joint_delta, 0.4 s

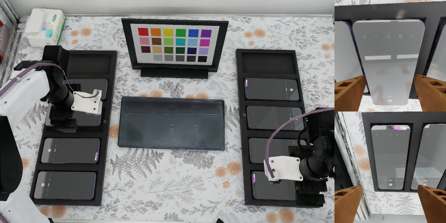R joints -1 69 46 -68 0 -90, 168 -309 92, -3 0 -100, 100 -2 -3, 87. L joints -2 109 76 -53 -1 89, 363 296 54, 7 0 -100, -100 0 -7, 75. Camera -6 -3 863, 42 3 -91, 2 -100 -2

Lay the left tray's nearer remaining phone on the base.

R500500500500500500501 L478469502500496438488
